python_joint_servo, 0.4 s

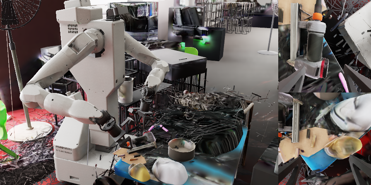R joints 37 -49 -28 107 -11 -28 59, 391 -497 641, 42 42 -81, 71 -70 1, 89. L joints 56 11 -89 -94 -12 45 73, 369 -217 617, -15 -18 -97, -81 58 1, 69. Camera 889 -1653 1381, -33 88 -34, 94 35 0
right.servo_j([0.651, -0.859, -0.488, 1.861, -0.185, -0.482, 1.027])
right.gripper.move(0.089)
left.servo_j([0.983, 0.183, -1.560, -1.635, -0.209, 0.789, 1.268])
left.gripper.move(0.069)

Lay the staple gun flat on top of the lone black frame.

right.servo_j([0.653, -0.855, -0.493, 1.867, -0.185, -0.482, 1.023])
left.servo_j([1.014, 0.108, -1.574, -1.569, -0.251, 0.753, 1.314])
left.gripper.move(0.070)
